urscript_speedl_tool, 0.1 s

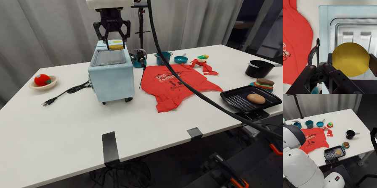R -115 147 521, -1 100 6, -98 0 -19, 64. Camera 404, -2 62 78, 100 3 0

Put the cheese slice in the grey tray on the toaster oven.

speedl(in_tool([0.046, 0.094, -0.003, -0.02, -0.02, -0.03]), a=5)
rq_move(101)
